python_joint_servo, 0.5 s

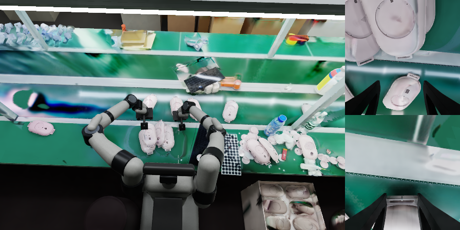R joints -53 13 -62 -58 -81 -49 -38, 524 -49 14, 23 4 -97, -17 99 0, 36. L joints -70 48 -73 -89 -39 -46 -56, 446 170 140, 9 1 -100, -9 100 0, 53. Camera -195 -15 1310, 50 1 -87, 3 -100 1
right.servo_j([-0.928, 0.220, -1.086, -1.013, -1.414, -0.848, -0.658])
right.gripper.move(0.036)
left.servo_j([-1.227, 0.840, -1.272, -1.553, -0.684, -0.799, -0.975])
left.gripper.move(0.053)

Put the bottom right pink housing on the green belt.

right.servo_j([-0.951, 0.241, -1.090, -1.045, -1.370, -0.862, -0.680])
right.gripper.move(0.059)
left.gripper.move(0.054)
